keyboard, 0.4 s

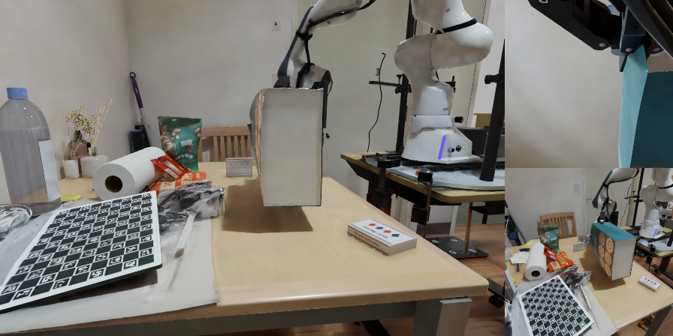R 55 -27 721, -44 -9 -89, -3 100 -9, 5. Camera 230, 0 21 98, 100 1 0

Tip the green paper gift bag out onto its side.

> a2 f6 w11 k3 x5
